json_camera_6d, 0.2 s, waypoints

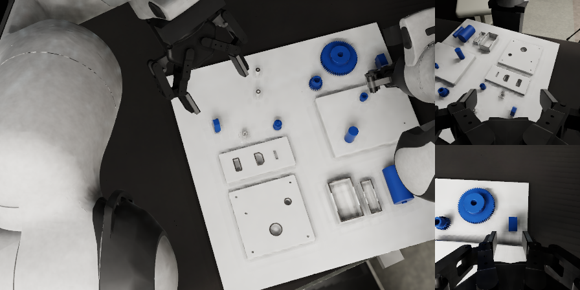R 281 -120 1065, -16 -11 98, 94 -32 11, 36. L 2 -81 949, 46 73 50, -77 61 -18, 85. Camera 1017, 0 -30 -95
{"right": {"position": [0.281, -0.120, 1.065], "rotation": [-0.298, -0.943, -0.149, 0.942, -0.316, 0.115], "gripper": 0.036}, "left": {"position": [0.002, -0.081, 0.949], "rotation": [0.442, 0.305, -0.843, -0.771, 0.610, -0.184], "gripper": 0.085}}

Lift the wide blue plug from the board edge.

{"right": {"position": [0.283, -0.126, 1.072], "rotation": [-0.293, -0.945, -0.146, 0.946, -0.309, 0.098], "gripper": 0.037}, "left": {"position": [0.002, -0.080, 0.950], "rotation": [0.449, 0.303, -0.841, -0.770, 0.609, -0.192], "gripper": 0.085}}
